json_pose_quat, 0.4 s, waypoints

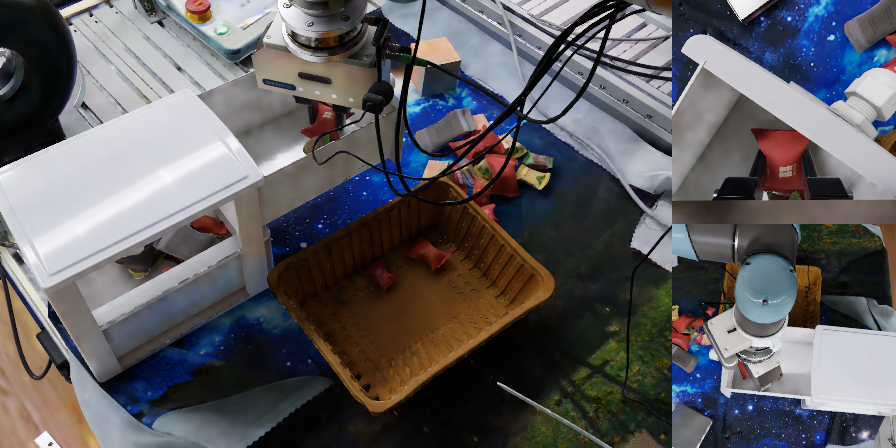R 596 10 132, 6 -12 -99, -87 -50 1, 27. Camera 123 411 724, 46 -40 -79, -65 -76 1
{"arm": {"position": [0.596, 0.010, 0.132], "rotation": [0.037, 0.864, -0.500, 0.054], "gripper": 0.027}}

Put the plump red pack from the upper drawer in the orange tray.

{"arm": {"position": [0.575, 0.025, 0.247], "rotation": [0.029, 0.864, -0.500, 0.047], "gripper": 0.023}}
